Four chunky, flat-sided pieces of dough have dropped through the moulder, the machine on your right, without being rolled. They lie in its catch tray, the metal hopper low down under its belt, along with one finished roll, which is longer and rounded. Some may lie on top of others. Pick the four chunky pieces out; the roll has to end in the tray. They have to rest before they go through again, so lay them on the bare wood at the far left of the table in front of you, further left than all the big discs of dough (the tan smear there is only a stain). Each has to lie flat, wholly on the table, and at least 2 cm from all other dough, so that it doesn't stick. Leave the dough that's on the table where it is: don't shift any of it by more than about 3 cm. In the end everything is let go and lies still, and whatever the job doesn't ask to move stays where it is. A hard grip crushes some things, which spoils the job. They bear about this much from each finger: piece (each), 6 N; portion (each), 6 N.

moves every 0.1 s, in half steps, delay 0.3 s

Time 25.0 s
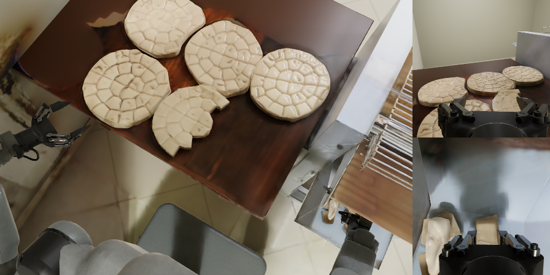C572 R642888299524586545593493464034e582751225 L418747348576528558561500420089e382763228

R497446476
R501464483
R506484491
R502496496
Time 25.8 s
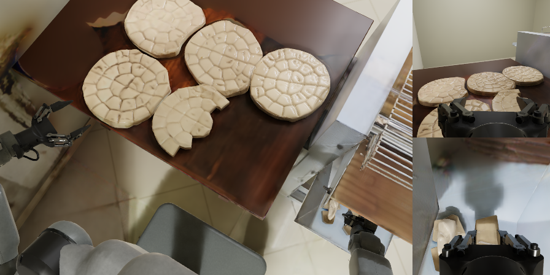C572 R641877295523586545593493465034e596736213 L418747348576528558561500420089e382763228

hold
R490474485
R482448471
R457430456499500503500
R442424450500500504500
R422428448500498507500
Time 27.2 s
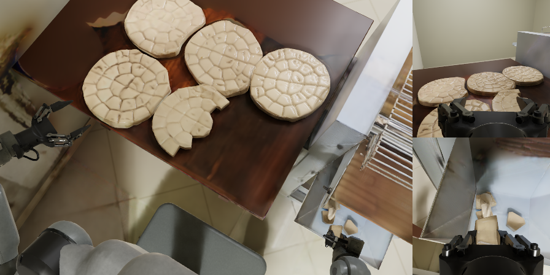C572 R613849276518588543594497466034e605712183 L418747348576528558561500420089e382763228

R419408504499520506500
R421404517500520504500
R424402523499520503500
R423402532499520503500
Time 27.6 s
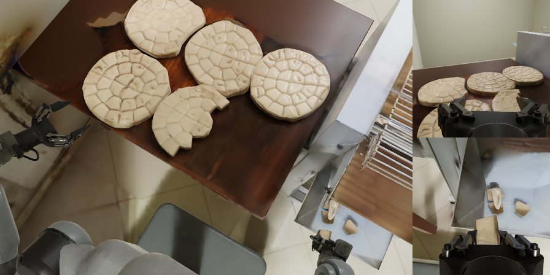C572 R596832270519590538590499457034e604706175 L418747348576528558561500420089e382763228

R417406541500518504500
R413412553500518504500
R412418559500520504500
R414436562504504502500
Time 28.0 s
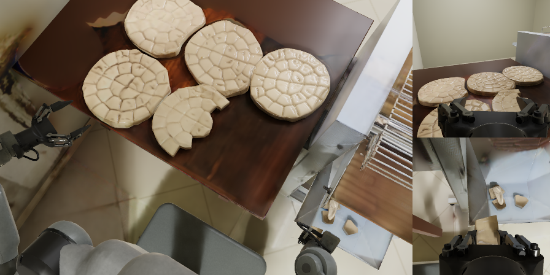C572 R583814272524592531582498443034e605705178 L418747348576528558561500420089e382763228

R424452559504488500500
R433462548504484500500
R458474534503490501500e502486551
R456480535504486500500e500482555
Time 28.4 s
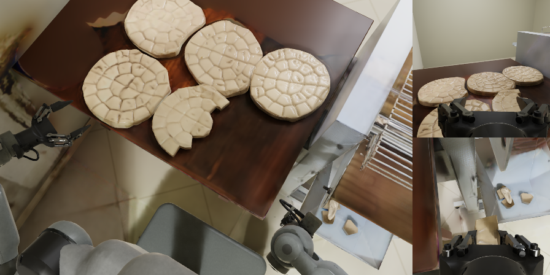C572 R569801281526592529576498435034e607709194 L418747348576528558561500420089e382763228

R451480546504480495500
R439476553506476494500
R458486534503484498500
R458492534503484498500e494478554
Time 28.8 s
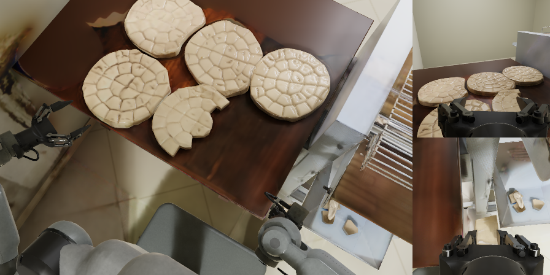C572 R560796288525591532582499442034e607708205 L418747348576528558561500420089e382763228

R451492546503480498500e489472569
R441486557504476495500
R463490538503486498500
R462496534503486498500
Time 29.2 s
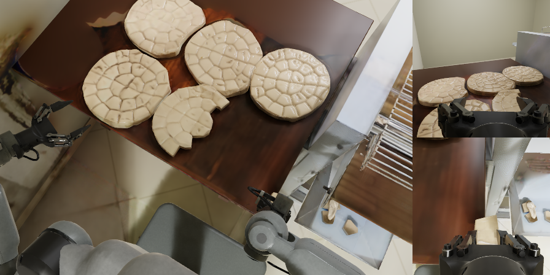C572 R551793295523590538588498453034e606707216 L418747348576528558561500420089e382763228

R462496536503484498500e485472555
R457494537503484498500e482464561
R471492533502488496500
R472496527502490499500
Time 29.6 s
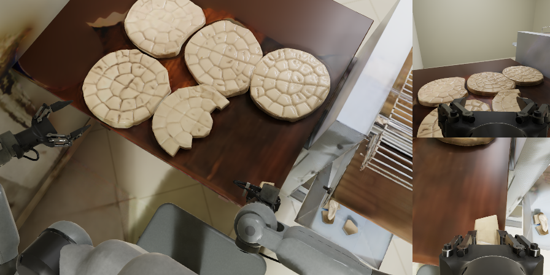C572 R544792303520589542593497463034e603704226 L418747348576528558561500420089e382763228

R479498516502494499500
R483498511502496499500e490474528
R484498512502494499500e490466528
R487496513501494497500
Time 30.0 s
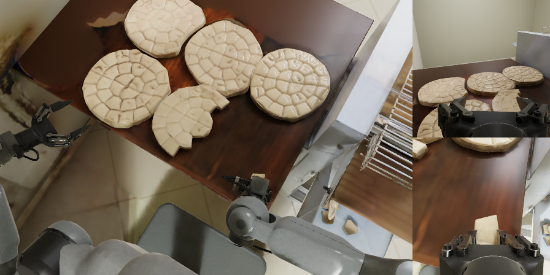C572 R539791309518588545595496470034e601700234 L418747348576528558561500420089e382763228

R489498512
R488500510500496500500
R488498510e492478517
R486498511500496500500e490474518
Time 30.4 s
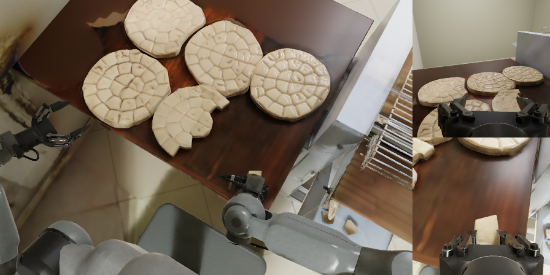C572 R536791311518587546596495472034e599696238 L418747348576528558561500420089e382763228

R491496508
R495498503
R496500500
R494502499
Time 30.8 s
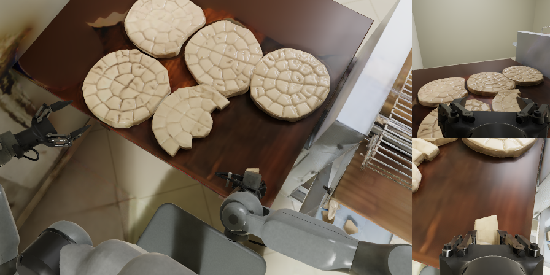C572 R535790313517587546596494474034e598693241 L418747348576528558561500420089e382763228

R494502499
R494502499
R496500500
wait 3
R500522500
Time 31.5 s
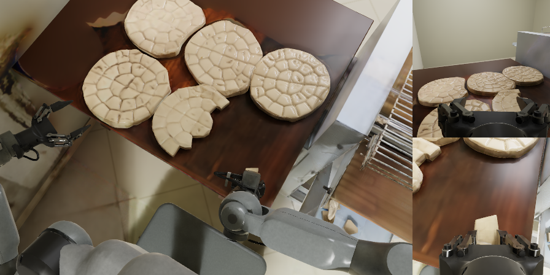C572 R534790313517587546597494475034e597693242 L418747348576528558561500420089e382763228

R500542500503500501500
R500548496
R500540493
R499530498e493502512
R501526497e493498512
R502514499499498498527
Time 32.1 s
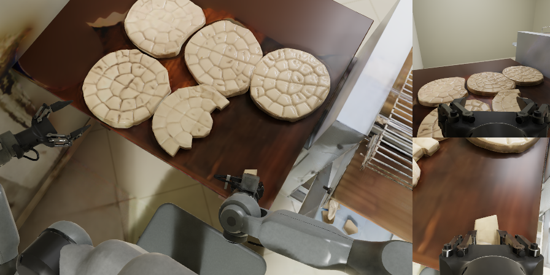C572 R534797313517586547597495475034e597696243 L418747348576528558561500420089e382763228

R503504501499498498527
R501500502502500499519
R501500502502500499505
hold
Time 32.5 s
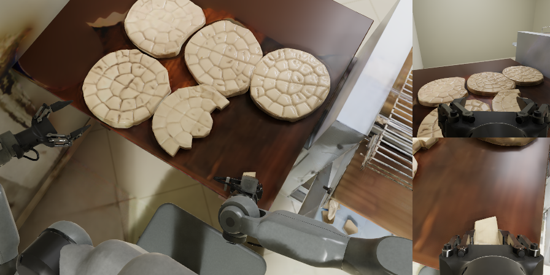C572 R534801313517587547597495475048e596697244 L418747348576528558561500420089e382763228

hold
hold
R501470497
R502440496
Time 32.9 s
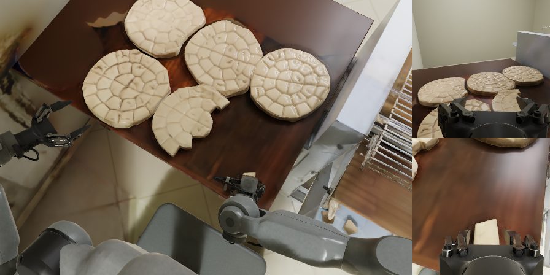C572 R534801313517586548597495475060e596696244 L418747348576528558561500420089e382763228

R522440483498510504506
R544462465495520508506
R539480468496518505500
R541492467498518504500e518480462
R546502456494520506500e520480454
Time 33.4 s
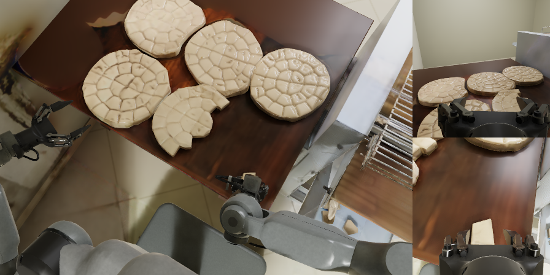C572 R536793309517588544596495472063e598692241 L418747348576528558561500420089e382763228

R557506444493524507500
R539502468496516505500
R538504466496516505500
R546508456494522506500
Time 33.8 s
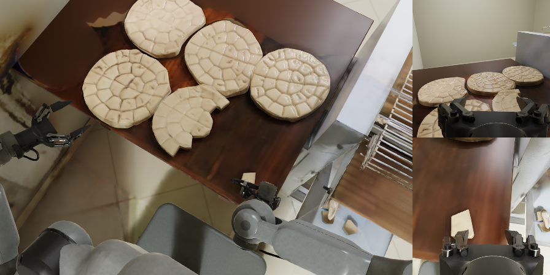C572 R544792301519590538592497460065e602690232 L418747348576528558561500420089e382763228

R555510445493526507500e518490436
R556516447493526507500e516492435
R557518452493526507500
R556522454493526507500
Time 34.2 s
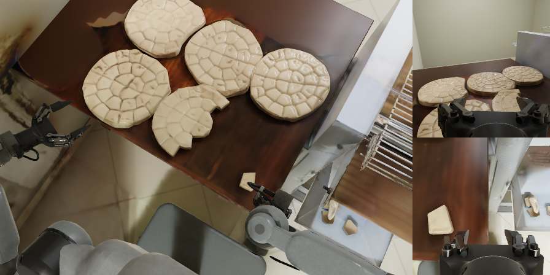C572 R552794293520593532586499448065e605689222 L418747348576528558561500420089e382763228

R557528459498512504500
R555534460503496501500
R555540453504492500500
R538528464
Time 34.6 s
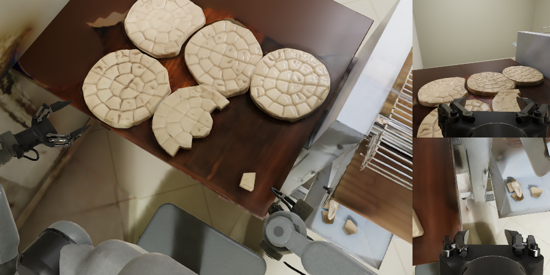C572 R562798284520595525577500437065e608689210 L418747348576528558561500420089e382763228

R538534466502494499500
R542542473505484497500
R552554459503486498500
R541540467502494499500
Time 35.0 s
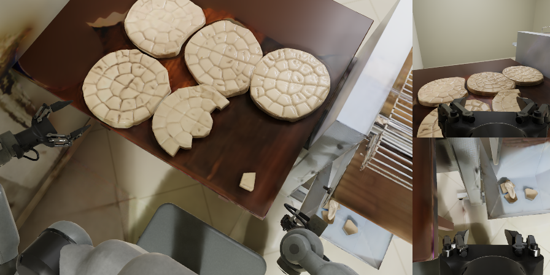C572 R571804278519594528581501441065e608691195 L418747348576528558561500420089e382763228

R540540470502492499500
R541546476503486498500
R554558465502488496500
R539542472503492498500
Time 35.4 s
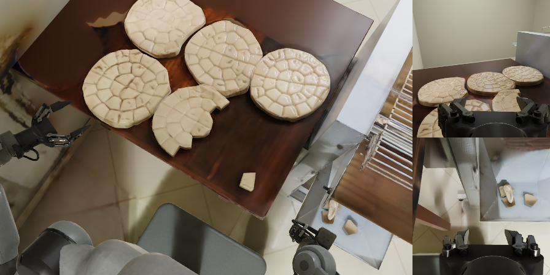C572 R578812273518593534587501451065e607693184 L418747348576528558561500420089e382763228

R541544476503490498500
R547548481503486498500
R559558474502486496500
R542542480502490496500
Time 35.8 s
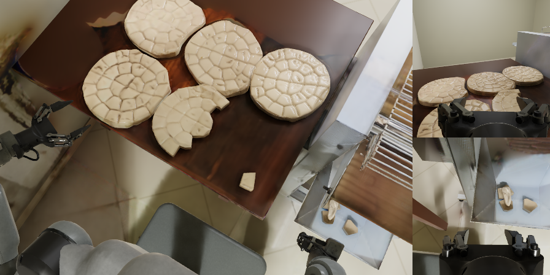C572 R586821270516591539592501460065e606694177 L418747348576528558561500420089e382763228

R544542484
R548546493500496500500
R559554493
R543538496501498497500
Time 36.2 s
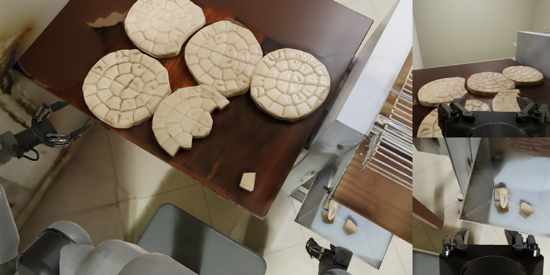C572 R594830267513590542595501468065e605695175 L418747348576528558561500420089e382763228

R542538499499500498500
R547546503497504502500
R561552506496506500500
R541534509
